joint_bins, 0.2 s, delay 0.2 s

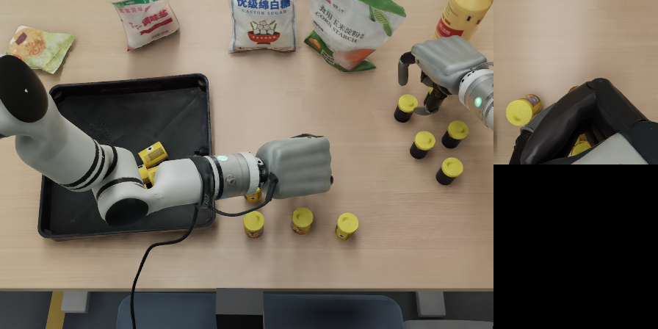R joints 54 -84 -13 -66 -57 46 0, 470 -252 68, -10 42 -90, 94 35 6, 44, tips -21 90 126, -35 126 145, -32 75 86, -48 77 74, -62 75 62. L joints -80 -106 11 -75 70 48 45, 333 -62 61, 26 0 -96, 0 -100 0, 26, tips 2 95 119, 20 121 143, 21 76 82, 37 80 72, 54 79 61. Camera 6 -17 867, 39 3 -92, 2 -100 -3

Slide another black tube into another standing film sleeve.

124 119 128 141 124 127 132 125 128 128 128 128 128 128 128 128 128 128 128 128 128 128 128 131 119 130 142 132 128 122 60 128 128 128 128 128 128 128 128 128 128 128 128 128 128 128
